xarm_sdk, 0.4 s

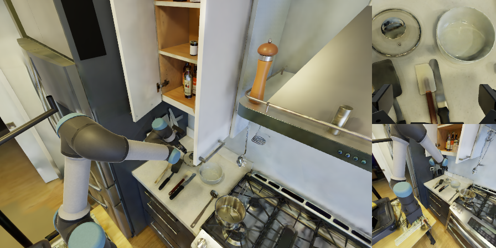R 650 144 318, 45 -12 -88, -11 -99 8, 85. Camera 26 -485 1154, 59 56 -58, 68 -73 0
arm.set_servo_cartesian([649.7, 143.9, 317.6, 174.8, -27.6, -4.0])
arm.set_gripper_position(849)

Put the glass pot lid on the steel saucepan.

arm.set_servo_cartesian([690.8, 153.5, 299.1, 175.2, -26.9, -10.9])
